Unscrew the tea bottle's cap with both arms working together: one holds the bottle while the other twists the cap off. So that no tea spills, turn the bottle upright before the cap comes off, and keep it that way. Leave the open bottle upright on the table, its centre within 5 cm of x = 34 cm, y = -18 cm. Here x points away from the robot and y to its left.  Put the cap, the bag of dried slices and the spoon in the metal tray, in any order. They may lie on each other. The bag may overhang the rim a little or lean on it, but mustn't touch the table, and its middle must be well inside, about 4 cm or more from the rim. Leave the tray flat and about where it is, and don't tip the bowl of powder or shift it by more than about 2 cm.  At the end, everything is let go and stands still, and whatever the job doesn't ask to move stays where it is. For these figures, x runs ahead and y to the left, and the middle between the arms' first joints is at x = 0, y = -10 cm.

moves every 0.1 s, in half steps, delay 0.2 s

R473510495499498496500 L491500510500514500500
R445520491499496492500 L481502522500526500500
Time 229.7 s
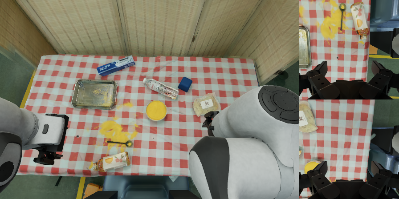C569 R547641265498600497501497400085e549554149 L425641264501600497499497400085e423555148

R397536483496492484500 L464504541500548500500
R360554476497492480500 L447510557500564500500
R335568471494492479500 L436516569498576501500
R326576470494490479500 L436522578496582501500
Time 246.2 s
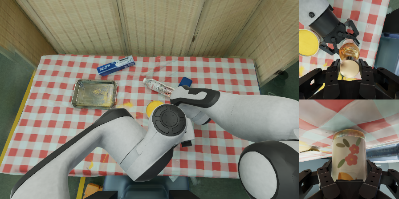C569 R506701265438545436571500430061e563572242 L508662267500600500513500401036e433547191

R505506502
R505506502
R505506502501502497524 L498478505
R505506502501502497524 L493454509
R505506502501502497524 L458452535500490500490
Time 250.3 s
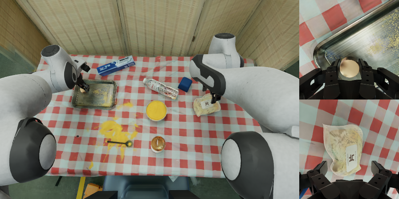C569 R575695326509594466524465410085e558574245 L405709347500600500585500447036e423581251

L497496499
L499494496
L500496496
L502496495
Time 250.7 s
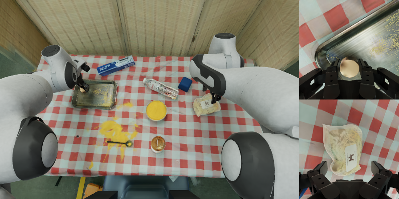C569 R575694326509594466524465410085e558574245 L404709348500600500585500447036e423582251

L502496495
L502496495
L502496495
L502496495
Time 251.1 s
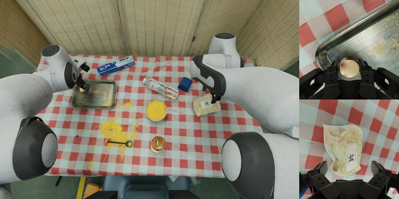C569 R575695326509594466524465409085e558574245 L404709348500600500585500447036e423582251

L502496495
L502496495
L502496495
L502496495
L502498495
L502498495
L502500493
L500500494
L500500496
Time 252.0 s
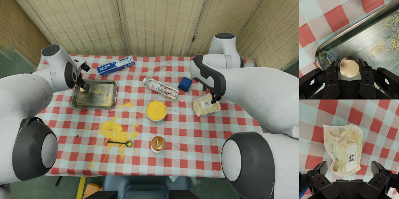C569 R575695326509594466524465409085e558574245 L404709348500600500585500447036e423581251

hold
hold
hold
hold
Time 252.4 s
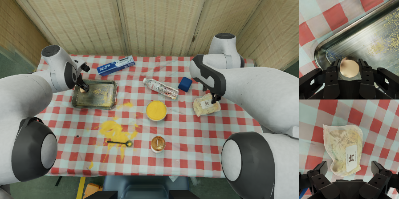C569 R575695326509594466524465409085e558574245 L405709347500600500585500447036e423581251

R499524503 L501500502500500500519
R499548503500498500500 L500502500500500500519
R500572504 L498500501500500500519
R501590504 L498500501500500500513
R501596504 L498472501
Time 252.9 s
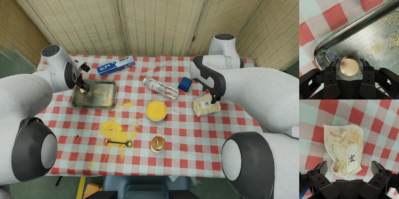C569 R575697326509594467525466409085e559575245 L405709347500600500585500447047e423581251

R504592505 L501442502
R505572507 L510412488500506500481
R505552509 L520390473500512500481
R507528512 L548402430500528500482
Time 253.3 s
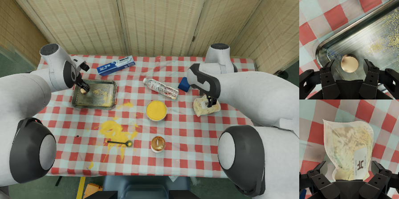C569 R574709326508594467525466409085e559579249 L405706347500600500585500447054e423579249

R508514514 L572424391501542502500
R508510514 L589450357500554504500
R508510514 L598468341500560506500
R508510514 L601478339504564505500
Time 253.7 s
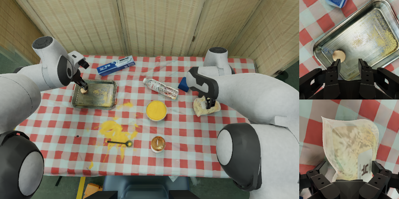C569 R574713325507594467526466410085e560581250 L412692340503600499577498437035e425569240

R508510514 L600482342504564505500
R508512514 L595486346506566504500
R507512512 L595490350507566506500
R504512511 L594496355508566505500
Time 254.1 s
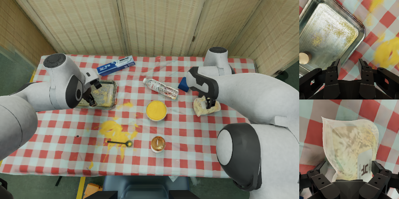C569 R575712325508594467526466410085e560581250 L429689317503600497556496417035e427557224

R503510507 L595500357508566505500
R501510504 L595506361508566503500
R501508502 L594510364508566503500
R500506500 L587520375510562503500
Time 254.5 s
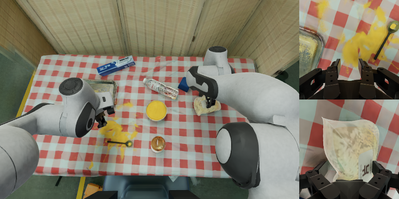C569 R575713327509594467525466409085e560582251 L445690294502600496527496404035e428551210

R500506500 L582528385510558503500
R500506500 L557542425510542503500
R500506500 L534552459507528502500
R500506500 L514538492507516502500
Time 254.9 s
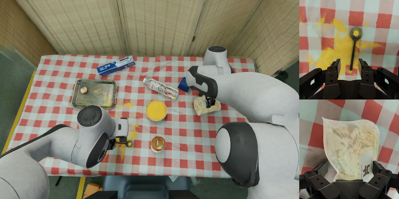C569 R575713327509594467525466410085e560583251 L458694273501600497499497400035e430548201

R500506500 L505526513505512502500
R500506500 L506516521505508502500
R500506500 L507510525505508502500
R500506500 L507508525505508502500
